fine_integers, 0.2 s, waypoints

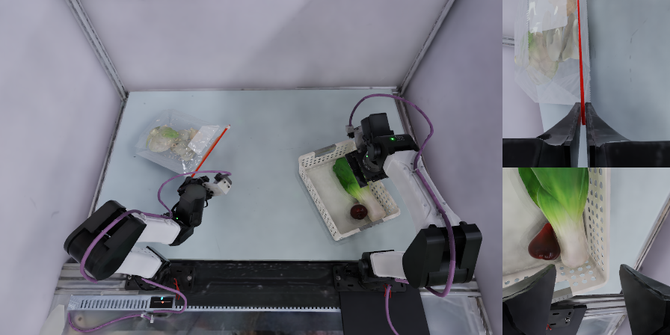R 256 -327 156, 35 -20 -92, 28 -91 30, 63. L 302 236 69, 94 3 -35, -29 -48 -83, 3. Camera -171 9 958, 50 3 -86, 1 -100 -3
25644,-32662,15579,28037,4767,4589,6290,30157,23558,6914,-18811,10911,-12819,343

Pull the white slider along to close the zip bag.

22900,-31612,13945,28369,6060,3043,6360,30171,23556,6925,-18945,10923,-12875,0
